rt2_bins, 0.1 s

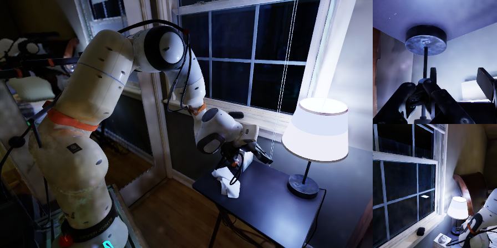R 663 -111 165, 63 -36 -68, 49 87 -1, 58. Camera 38 -446 686, 49 74 -46, 81 -58 -7

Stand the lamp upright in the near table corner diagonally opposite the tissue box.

0 132 120 122 125 123 120 65
